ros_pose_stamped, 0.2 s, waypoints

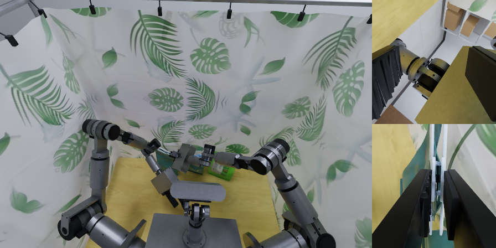R 417 132 230, 49 59 -64, 87 -34 35, 11. L 154 70 241, -65 -63 -41, 2 -56 83, 58. Camera -109 22 1135, 65 4 -76, 7 -100 1
right_pose: {position: {x: 0.4166, y: 0.1321, z: 0.2300}, orientation: {x: -0.705, y: -0.570, z: -0.414, w: 0.085}}
right_gripper: {position: 0.0111}
left_pose: {position: {x: 0.1541, y: 0.0701, z: 0.2408}, orientation: {x: 0.826, y: -0.157, z: -0.312, w: 0.442}}
left_gripper: {position: 0.0581}

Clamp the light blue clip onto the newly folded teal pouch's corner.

right_pose: {position: {x: 0.4154, y: 0.1315, z: 0.2278}, orientation: {x: -0.703, y: -0.572, z: -0.412, w: 0.087}}
right_gripper: {position: 0.0504}
left_pose: {position: {x: 0.1529, y: 0.0708, z: 0.2411}, orientation: {x: 0.826, y: -0.156, z: -0.311, w: 0.444}}
left_gripper: {position: 0.0576}
